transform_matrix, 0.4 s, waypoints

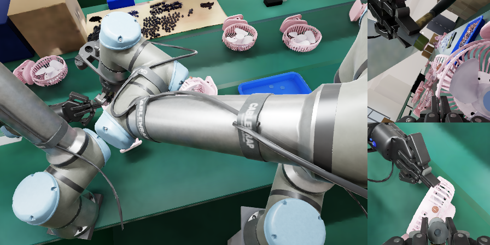R 316 202 235, 16 43 -89, 93 -37 -1, 24. L 344 283 153, 36 -93 2, -45 -19 -87, 6. Camera -90 -110 776, 52 12 -85, 12 -99 -6
right matrix: 0.337 0.927 0.163 0.316 0.823 -0.374 0.428 0.202 0.458 -0.011 -0.889 0.235; gripper: 0.024
left matrix: -0.820 -0.445 0.359 0.344 -0.304 -0.193 -0.933 0.283 0.485 -0.874 0.024 0.153; gripper: 0.006

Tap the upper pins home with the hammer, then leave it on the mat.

right matrix: 0.335 0.928 0.162 0.309 0.824 -0.372 0.427 0.148 0.457 -0.010 -0.890 0.243; gripper: 0.000
left matrix: -0.764 -0.584 0.273 0.347 -0.361 0.035 -0.932 0.280 0.535 -0.811 -0.238 0.163; gripper: 0.000
